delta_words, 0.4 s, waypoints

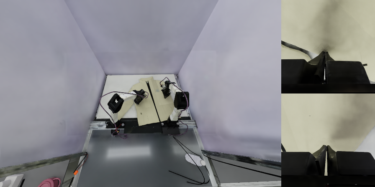R 306 901 479, -5 99 9, 95 2 30, 0. L -45 926 397, 12 99 9, 73 -2 -68, 0. Camera 959, -1 86 51, 100 1 0

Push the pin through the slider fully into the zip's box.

R right 13 down 8 away 59 tipaway 9 tipright 1 L right 2 down 13 away 3 tipaway 1
